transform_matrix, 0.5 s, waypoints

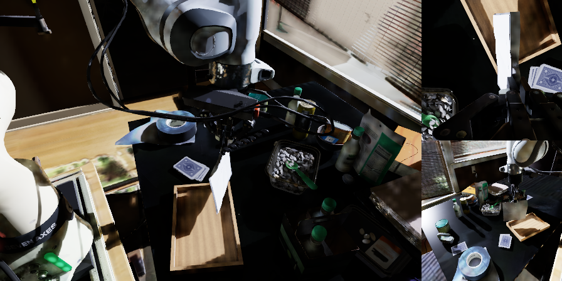R 417 -19 214, -8 0 -100, -61 79 5, 9. Camera 161 -406 623, 37 66 -65, 86 -51 -3
matrix: -0.786 -0.613 -0.078 0.417 -0.615 0.788 -0.002 -0.019 0.063 0.046 -0.997 0.214; gripper: 0.009

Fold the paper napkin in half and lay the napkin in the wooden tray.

matrix: -0.450 -0.893 -0.034 0.372 -0.893 0.449 0.019 -0.091 -0.002 0.038 -0.999 0.215; gripper: 0.000
